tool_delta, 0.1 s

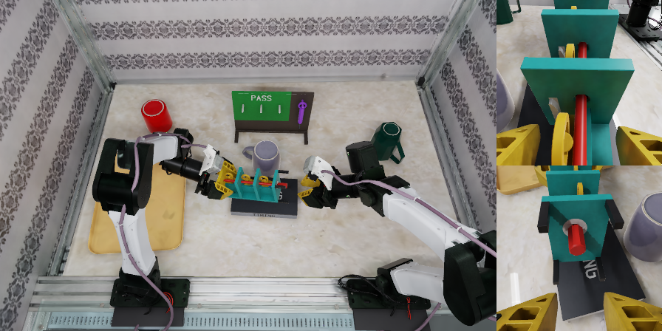R 118 826 420, -80 56 24, 31 4 95, 31. L -75 868 464, 92 32 -22, -21 -7 -98, 52. Camera 963, -3 86 51, 100 3 0

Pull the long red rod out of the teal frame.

R518505508503505496499 L500500500500500500485
